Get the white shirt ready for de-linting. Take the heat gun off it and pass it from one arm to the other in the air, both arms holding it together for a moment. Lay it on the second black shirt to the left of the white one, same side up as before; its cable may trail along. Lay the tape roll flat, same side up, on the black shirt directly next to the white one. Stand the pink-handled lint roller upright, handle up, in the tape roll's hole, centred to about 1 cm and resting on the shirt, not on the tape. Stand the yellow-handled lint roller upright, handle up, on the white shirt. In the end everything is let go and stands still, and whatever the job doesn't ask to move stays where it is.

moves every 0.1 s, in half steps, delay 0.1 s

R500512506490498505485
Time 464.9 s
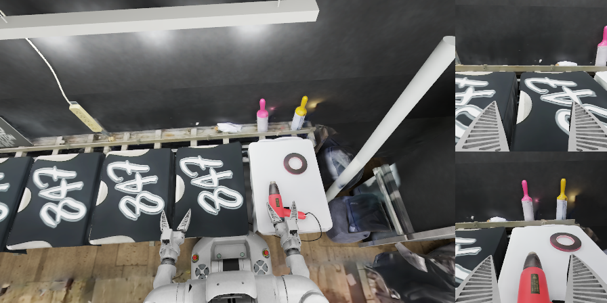C563 R560786325496538592600500505119e549735165 L431788315496540592600498505119e439730153

R499526514481498511485
R496540528467496517493
R495550538456494523500
R491548541454492524500e556718735
R491546539456492525500e658668735
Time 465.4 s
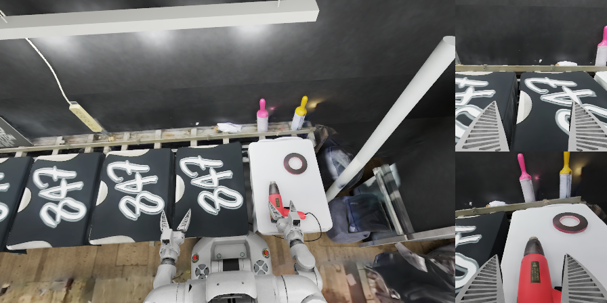C563 R561796328489556582599512504103e553754178 L431788315496540592600498505119e439730153

R491528533467490513500e666600682
R498524524469488510500e666560656
R506520521469488506500e655538645
R513510515478490502500e619522614
R519500514486492499500e582512581
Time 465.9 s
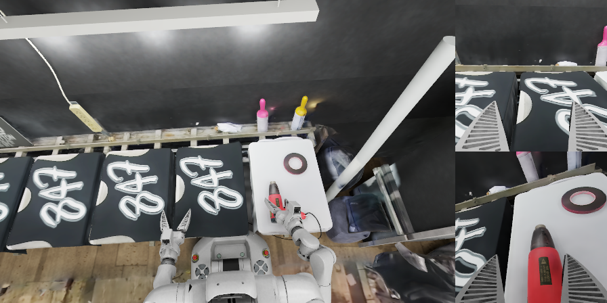C563 R557803332479568570597526503103e571772203 L431788315496540592600498505119e439730153

R519494512494496498500e546504548
R509496507
hold
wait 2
R504510502490496497500
R508524503480494496500
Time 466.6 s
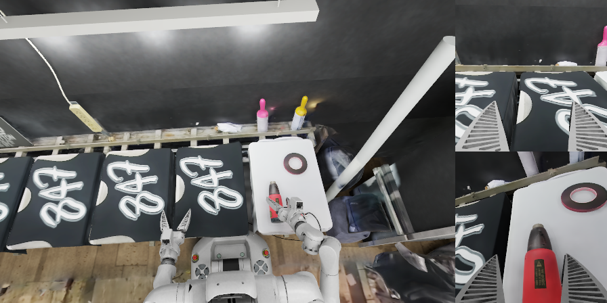C563 R559803334478572565597526504103e582772213 L431788315496540592600498505119e439730153

R513542509468490495500e646438576
R515552513460490495500e665406595
R519562520469492491500e619420588
R518558531483496491500
R498542524492498497500
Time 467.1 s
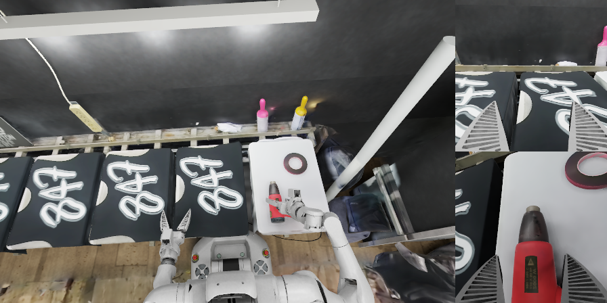C563 R560815335475587543597525505103e607760229 L431788315496540592600498505119e439730153

R498526524e523478518
R497514514e520478506
R502510502
R500506496
R498504496
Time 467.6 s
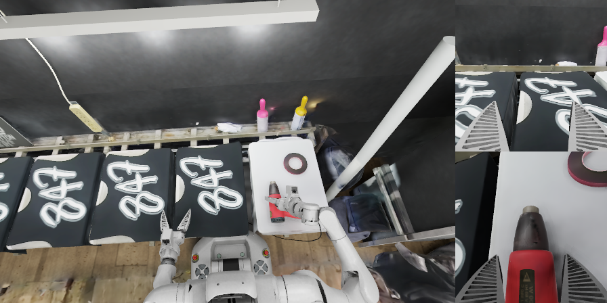C563 R559820339476588542597524505103e611757234 L431788315496540592600498505119e439730153

R498504496
R498504496
R498504498
hold
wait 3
R500500500500500500460 L520502498496504496483
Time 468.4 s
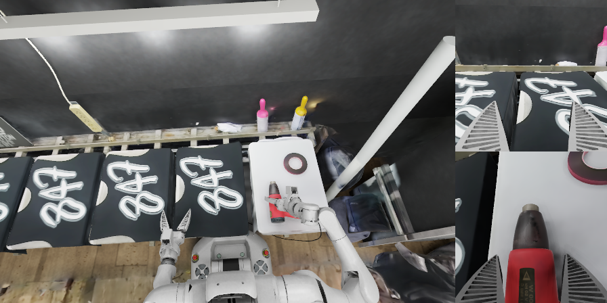C563 R559820339476588541597524505103e611756234 L431788315496540592600498505119e439730153

R500500500500500500460 L543504495493510491483
R500500500500500500460e524470498 L577508492489518485492
R502500500500500500460e530462498 L599512490485522481500
R502502498500500498460 L619512487482526476500
R500500498500500500460 L631510486482530474500
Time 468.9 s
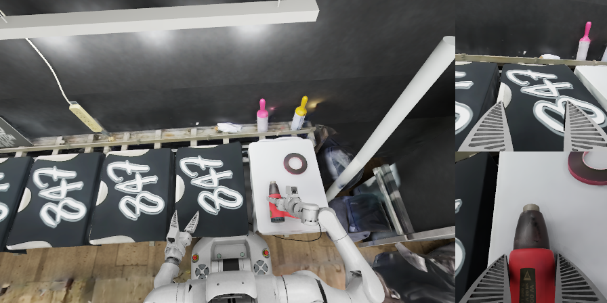C563 R559820339476588542597524505078e614752234 L447790313512548587599487494100e436732154

L637508487482530474500
Re524466502 L637508489482530474500
R500480500e534452505 L635506491482530474500
R502462498 L633504493482530474500
R507434489510508497490 L633502495482530474500e503616613
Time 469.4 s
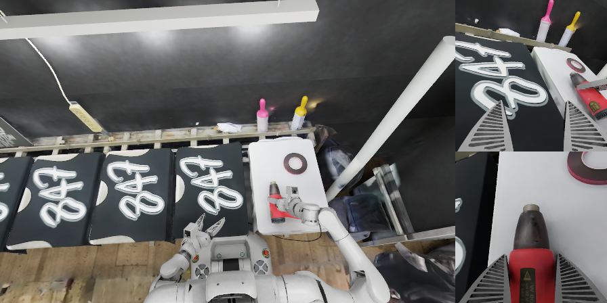C563 R560819338476588541597524505078e616749231 L482794308544555570589462474100e431751167

R514418477518516495490 L633504495484530475500e479592613
R512438447526524498490e471502355 L627510496484530477500
R518460431532530497490e435504304 L623516494482530478500
R516478427528530498490 L631518488480532476500e445552636
R509476439524526502490 L639520489478536474500e471550640
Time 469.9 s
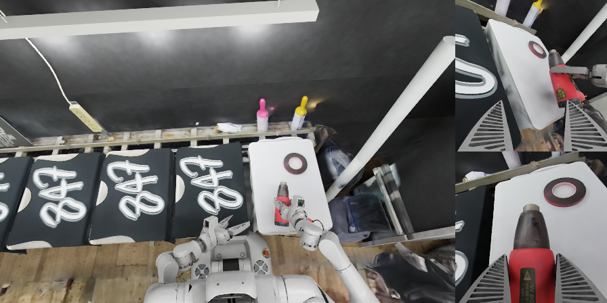C563 R567803330492577563598517492078e609749207 L516795304572551547568438462100e426770193

R505480460520518502490 L614518501482528478500
R498484470514512503490 L602512504485524481500
R495488486508506505490e481470456 L587506497487520483500e491514588
R490490497e505480486 L570504500491516487500e476504578
R490492505 L548508506493510491500
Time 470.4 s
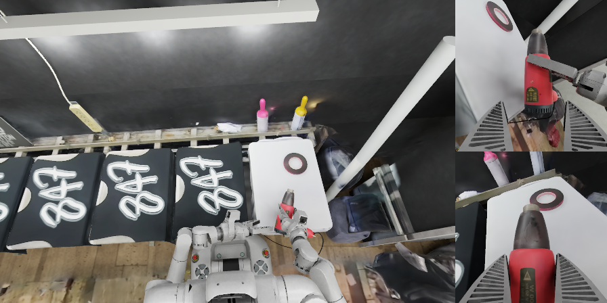C563 R570801322501570572597518481078e593745182 L544798300589541520545421459100e424778218

R489490507 L540504505495508492500
R489490507 L522498504496504494500e486496531
R489490507 L505498508e482496519
R494494506 L497502508
R496496504 L500502504
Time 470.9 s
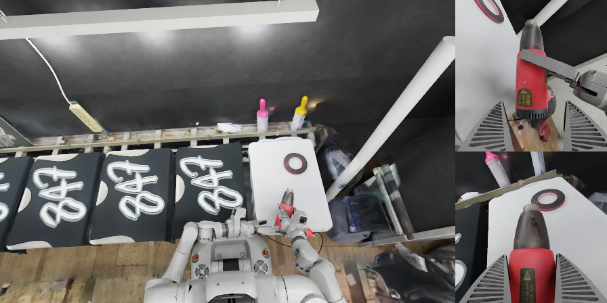C563 R569800322500569572597519482078e594744182 L551798300592537514539417460100e421778227

hold
hold
hold
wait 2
L514508503
L528514506
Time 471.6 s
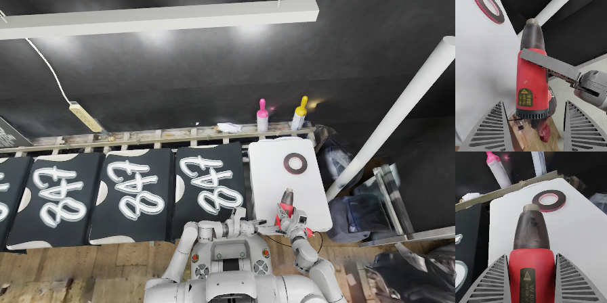C563 R569800323500569573597519482078e594744182 L551799300592537515540417460100e421778228

L545520514e495498540
L557522517502502498500e498498550
L544524522
L541518517
L535508511
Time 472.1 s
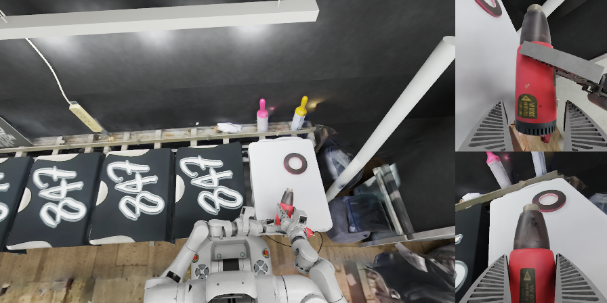C563 R569800323500569573597519482078e594744182 L562805302592537514539418459100e422778235

L527504508
L513502507
L506498504e495498508
hold
hold
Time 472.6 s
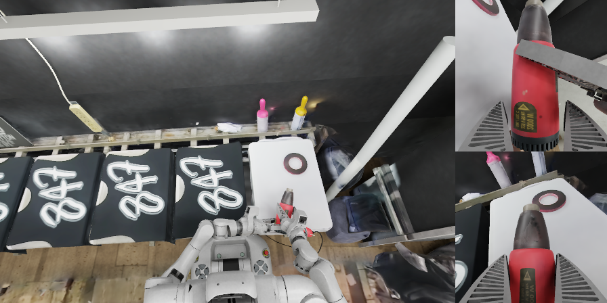C563 R569800323500569573597519482078e594744182 L567806304592536514539417459100e425778238

hold
hold
hold
L500500498500500500460
L500500498500500500460
L500500500500500500460
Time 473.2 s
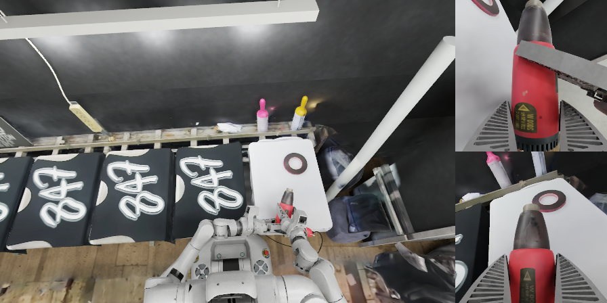C563 R569800323500569573597519482078e594744182 L567806304592537514539417459082e425778238

L500500500500500500460
L500500500500500500460
L500500500500500500460
hold
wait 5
R500500500500500500523
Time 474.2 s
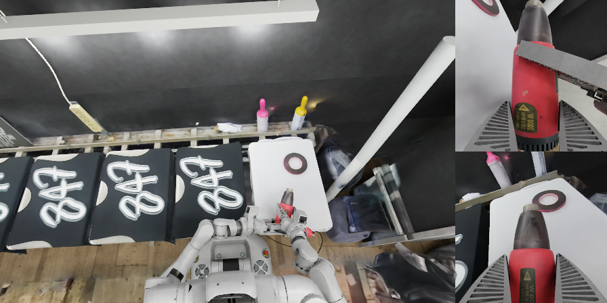C563 R569800323500569573597519482078e594744182 L567806304592537514539417459080e425778238

R500500500500500500523
R500500500500500500522
R502502498498500498505 L502496498
L502494498
L502494498
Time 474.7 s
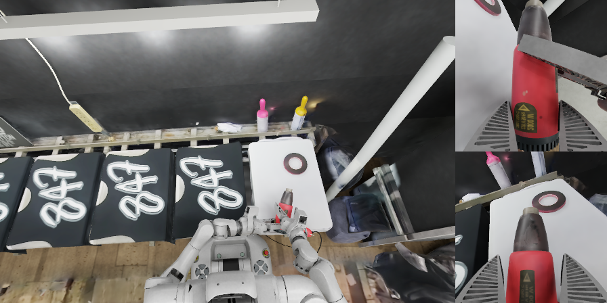C563 R569799323500569573597518482099e594744182 L566807304592537514540418459080e425778238

L502496498
R499482508 L502496498
R499462516
R503422538
R502398550
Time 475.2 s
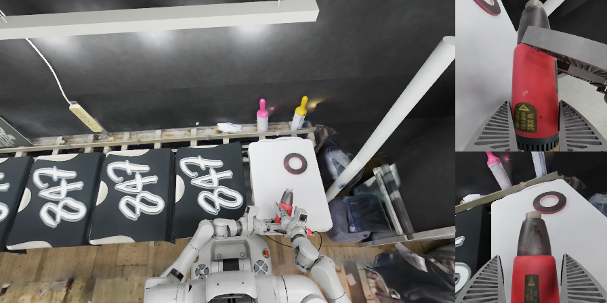C563 R568795324500570571596519481099e599745189 L566807304592537514540418459080e424778238

R526402582498496494500e641428646 L480494494498496500490
R550420604495494492500e646376658 L459490489498494502490
R571466614485492489500e608376655 L420488476496490506490e446486442
R577500612481490488500 L395486464493488507490e430476424
R586512609479492488500 L375484458491486507490
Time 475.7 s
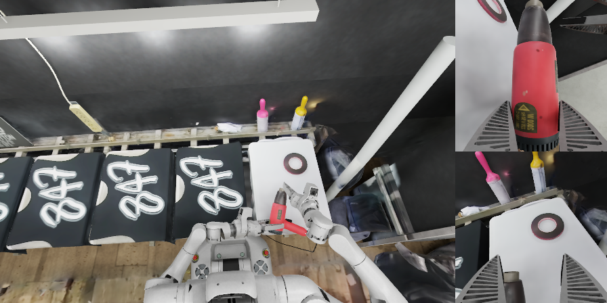C563 R579778346500575567598514484099e624730221 L556802302590538519543417463080e418776230

R587506613481492488500 L367484453491486507490
R587502617481490488500 L366488445491488509490
R587500615485490489500 L366492445489488511490
R551502568489494491500 L421502460491494507490
R559502595493494491500e487520611 L423504462491496507490e444430449
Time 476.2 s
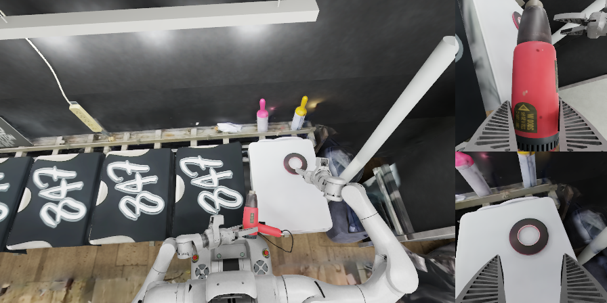C563 R598785366503585552599504489099e626719249 L523797295585545528552418474080e400762206

R576512632493494491500e455568659 L388492467491492507490e435404435
R577548639493494491500e443586658 L362494465491488509490
R559586645493492491500e429594661 L367496453487490509490
R521600636494488494500e428586645 L370498450485492509490e474390428
R490604624496486496500e432572625 L369498455487494509490e479392438
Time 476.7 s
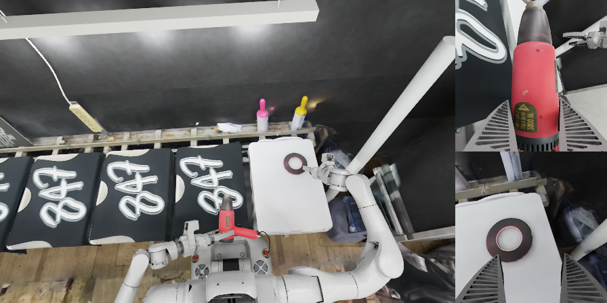C563 R612797375506588547599500486099e622729260 L492793291578552534559421484080e389741190

R472578602500488498500e444548596 L367502457487492511490
R470538576504492500500e463526557 L365502459487492511490
R485502539 L364498463487492511490e495410465
R499496512 L360496469487490513490e490404477
R502498504 L361500463487490515490
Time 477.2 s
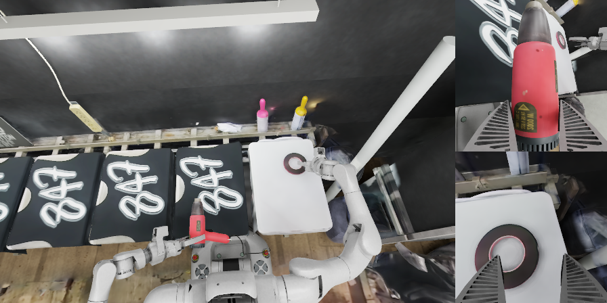C563 R609811389505589546600499493099e614738274 L457790284570562536568427494080e388719178

R504498504 L361500461487488515490
R504500502 L361496459487484517490e512428473
L359496457488480519490e516414471
L364498447486476519490
L362494447486474521490
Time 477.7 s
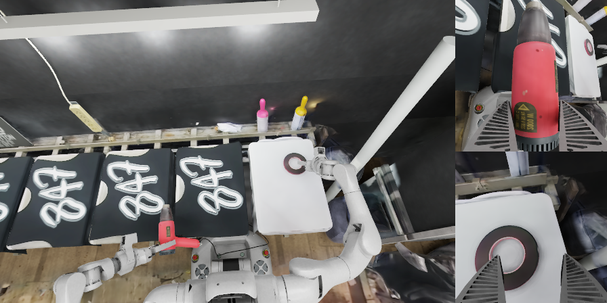C563 R609811389505588547600499492099e614738274 L426789276557573537577437507080e389703172

L360492445486474519490e528428476
L358494445489472517490e528428482
L358494449493472513490
L355490452497474512490
L357488457499474508490e508460503
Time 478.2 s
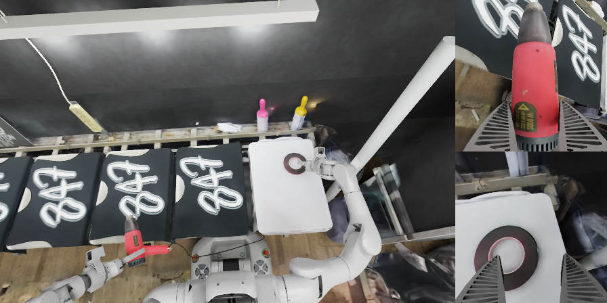C563 R610811389505588547600499492099e614738274 L388786263534584542582451531080e396688166

L359486459502474504490e497444514
L353482456504474504490
L353474456506474502490
Re506492498 L363454463510472501490e486446531
Re506492498 L366438465512472501490e485442535
